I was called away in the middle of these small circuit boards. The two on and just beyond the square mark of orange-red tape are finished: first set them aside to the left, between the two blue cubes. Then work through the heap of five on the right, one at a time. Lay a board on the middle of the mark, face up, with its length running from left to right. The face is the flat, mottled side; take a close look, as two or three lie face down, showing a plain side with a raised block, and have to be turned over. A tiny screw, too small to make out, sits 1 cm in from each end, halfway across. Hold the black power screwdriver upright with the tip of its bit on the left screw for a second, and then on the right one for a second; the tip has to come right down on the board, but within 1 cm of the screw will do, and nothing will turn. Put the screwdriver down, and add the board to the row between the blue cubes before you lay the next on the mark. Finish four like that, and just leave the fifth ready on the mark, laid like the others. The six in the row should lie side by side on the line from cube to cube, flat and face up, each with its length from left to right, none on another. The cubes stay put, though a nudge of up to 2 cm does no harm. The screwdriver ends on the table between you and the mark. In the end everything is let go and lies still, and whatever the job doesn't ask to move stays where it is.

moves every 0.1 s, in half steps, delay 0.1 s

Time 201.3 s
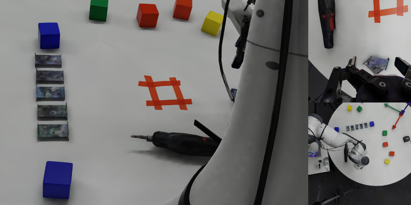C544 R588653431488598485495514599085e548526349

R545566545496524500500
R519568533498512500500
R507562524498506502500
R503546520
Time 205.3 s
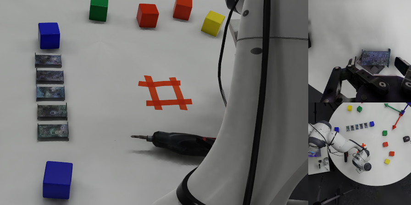C544 R594672435488598485506516599082e552539359

R502506502500500498460
R500502502500500498460
R500498502500500500460
R500498502500500500460
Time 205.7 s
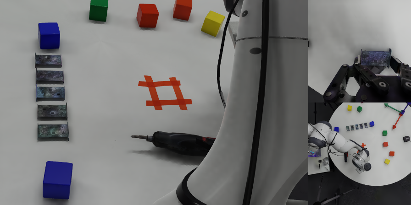C544 R594673435488598485506516599064e552540360

R500498502500500500460
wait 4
R500492502
R502486500
R504466500
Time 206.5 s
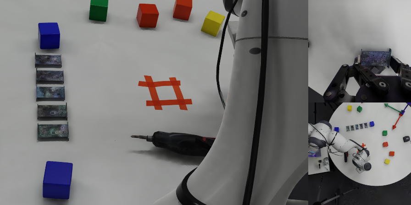C544 R593673435488598485505516599064e551540360

R504446498
R498432496498496500490
R490424492498492502490
R468438485498468504490
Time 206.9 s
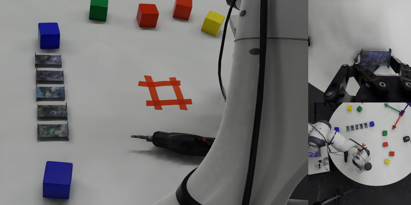C544 R594668437489599487505514599064e550538359

R450454481498448504490
R425476474498422506490
R403490469500402508490
R393494469502390510490
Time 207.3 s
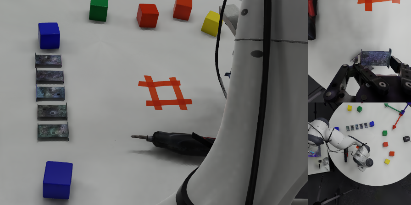C544 R584663438492598484471513595064e548534356

R393494471504386510490
R397492473506384508490
R401490475506382508490
R401490475506382508490
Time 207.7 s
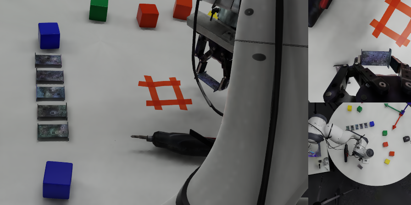C544 R569664437496598483427509568064e544532354

R401490475506382510490
R407492476506388508490
R415494478508394508490
R439502478506418506490
